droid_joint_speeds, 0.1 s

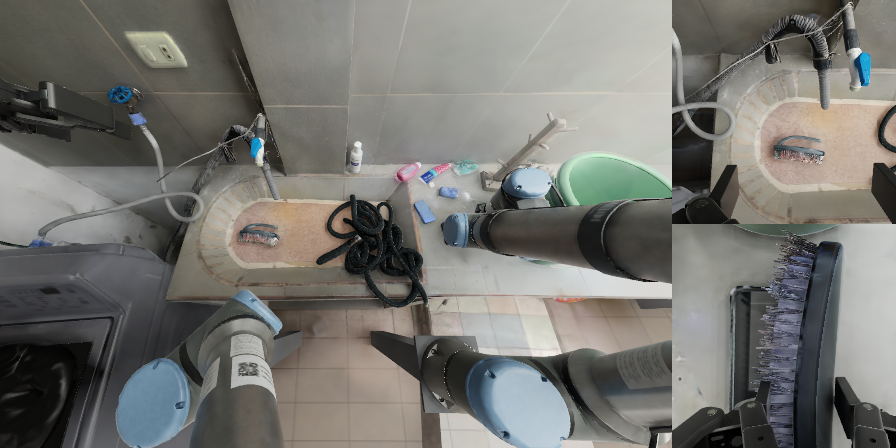R joints -91 -108 -137 -24 75 87, 395 -498 71, 1 -26 -97, -100 -2 0, 45. L joints -44 -54 -112 -85 70 41, 375 357 517, 46 -2 -89, 1 -100 3, 87. Camera 120 -1 750, 41 0 -91, 0 -100 0

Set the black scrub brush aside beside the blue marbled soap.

[0.03, -0.09, 0.16, -0.10, -0.03, 0.00, 0.94, 0.00, 0.00, 0.00, 0.00, 0.00, 0.00, 0.00]
